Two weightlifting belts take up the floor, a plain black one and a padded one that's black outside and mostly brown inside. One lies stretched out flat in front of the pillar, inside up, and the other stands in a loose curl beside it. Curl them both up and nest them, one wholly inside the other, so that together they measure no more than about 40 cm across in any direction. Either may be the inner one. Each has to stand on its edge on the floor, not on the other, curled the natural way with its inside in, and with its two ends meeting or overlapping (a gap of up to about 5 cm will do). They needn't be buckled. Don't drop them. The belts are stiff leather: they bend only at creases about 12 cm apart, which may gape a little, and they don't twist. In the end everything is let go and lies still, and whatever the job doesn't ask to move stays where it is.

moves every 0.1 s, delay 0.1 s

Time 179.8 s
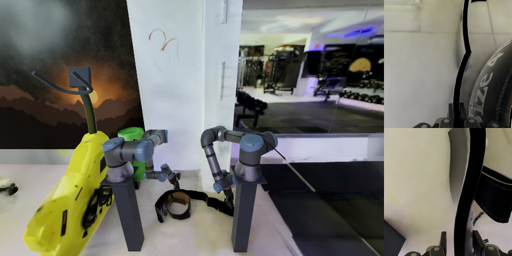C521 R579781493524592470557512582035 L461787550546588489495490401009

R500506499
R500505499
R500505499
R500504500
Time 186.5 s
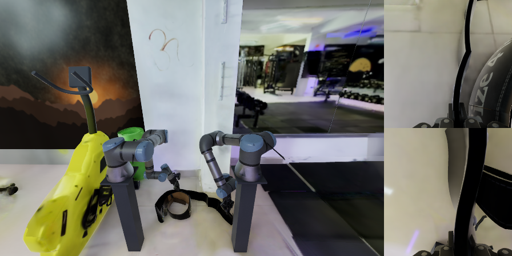C521 R566783478503593462593511535018 L461787550546588489495490401009

R481501487499515500490
R481501488500515500490
R480501488500516500490
R481501489500515500490
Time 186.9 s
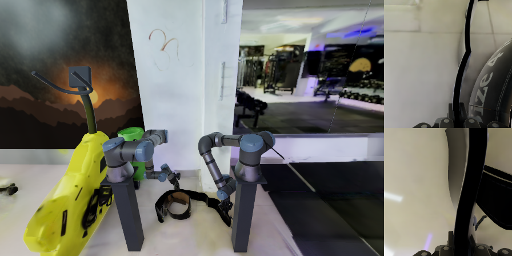C521 R561783475498593462597511523018 L461787550546588489495490401009

R480500490500515500490
R479500491500516500490
R478500492500517500490
R481501494500515500490
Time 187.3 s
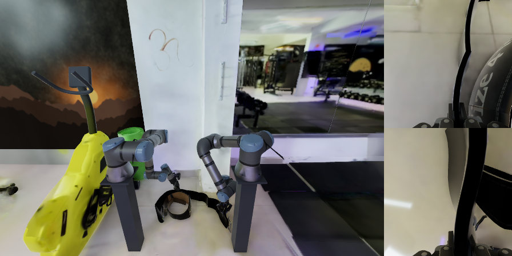C521 R557783473493593463599511510018 L461787550546588489495490401009

R480501498500516500490
R480501502500518500490
R480501504499518500490
R483501509500518500490
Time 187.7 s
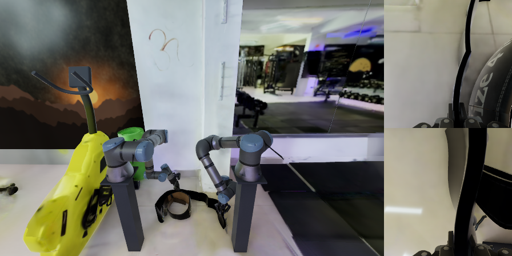C521 R551783473488593464599511494018 L461787550546588489495490401009

R485501514500517500490
R487501518500516500490
R489501520500516500490
R490501522500515500490
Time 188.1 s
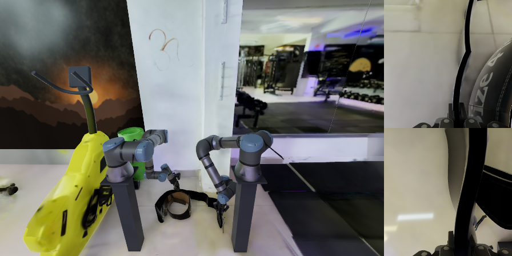C521 R549783476484593466598511482018 L461787550546588489495490401009

R490500523500514501490
R490500524500514501490
R490500524500513501490
R491500523500512501490
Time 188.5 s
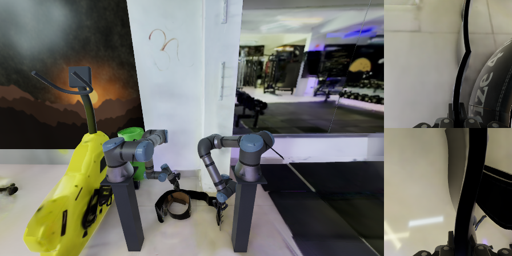C521 R547783481480593468595511471018 L461787550546588489495490401009

R491500523500512500490
R490500524500512500490
R490500524500512500490
R490501525500512500490
